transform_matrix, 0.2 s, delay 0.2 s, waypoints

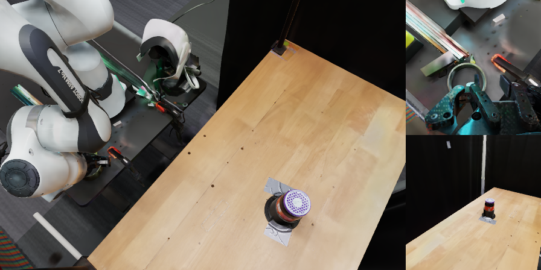R 153 -150 44, -31 31 -90, 72 69 0, 42. Camera 581 -147 785, -30 33 -90, 74 67 0
matrix: -0.621 0.722 -0.307 0.153 0.649 0.692 0.315 -0.150 0.439 -0.004 -0.898 0.044; gripper: 0.042

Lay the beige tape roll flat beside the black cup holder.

matrix: -0.632 0.712 -0.305 0.152 0.643 0.702 0.306 -0.151 0.432 -0.003 -0.902 0.018
